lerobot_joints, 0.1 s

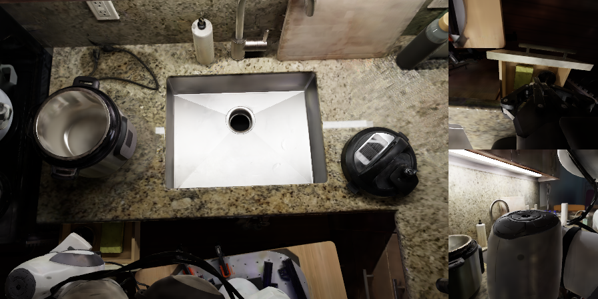R joints 29 8 34 -145 -20 154 80, 210 423 -9, 8 1 -100, -2 100 1, 0. Camera 242 4 989, 23 -4 -97, -15 -99 0
{"j1.pos": 28.6, "j2.pos": 8.2, "j3.pos": 34.0, "j4.pos": -144.7, "j5.pos": -20.1, "j6.pos": 153.6, "j7.pos": 80.5, "grip.pos": 0}

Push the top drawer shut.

{"j1.pos": 27.8, "j2.pos": 3.9, "j3.pos": 35.4, "j4.pos": -147.2, "j5.pos": -16.2, "j6.pos": 151.8, "j7.pos": 75.5, "grip.pos": 0}
